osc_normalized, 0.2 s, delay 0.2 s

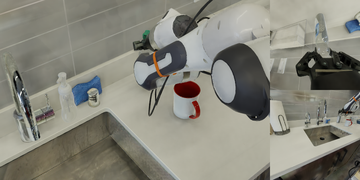R 719 -306 183, 70 -29 -65, 39 92 1, 52. Camera 20 376 872, 55 -49 -68, -67 -74 0

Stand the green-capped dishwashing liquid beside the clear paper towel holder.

[0.001, -0.001, -0.019, 0.000, 0.000, 0.000, 0.70]
